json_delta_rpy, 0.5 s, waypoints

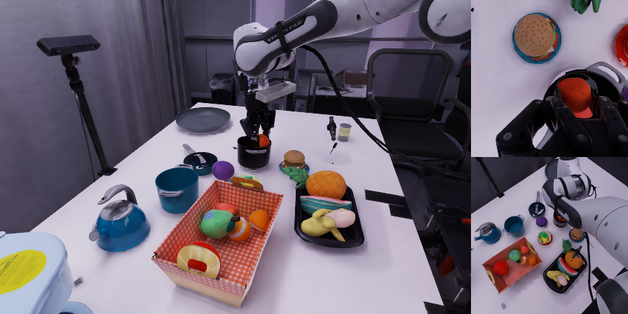R 667 -282 92, -19 8 -98, 52 85 -3, 40. Camera 505 507 494, 26 -83 -50, -95 -30 -1

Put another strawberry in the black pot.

{"arm": {"position": {"x": 10.7, "y": 7.3, "z": -14.9}, "rotation": {"roll": 0.7, "pitch": -2.1, "yaw": 1.1}, "grip": 0.00}}
